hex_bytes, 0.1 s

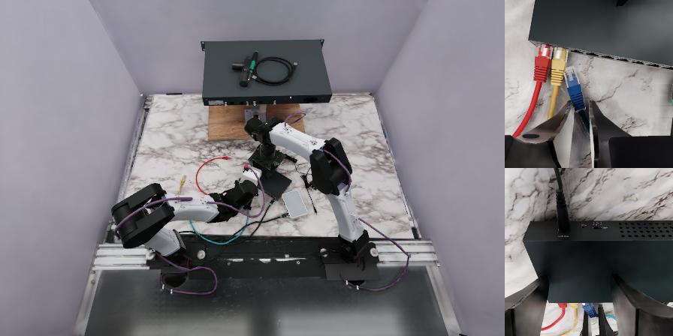R 38 894 489, 2 100 4, 81 0 -59, 59. L -15 906 389, 35 64 69, 90 -2 -43, 15. Camera 933, 0 87 49, 100 0 0

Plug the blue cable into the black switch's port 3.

8008008008008008005447F97F880C800800800D5D
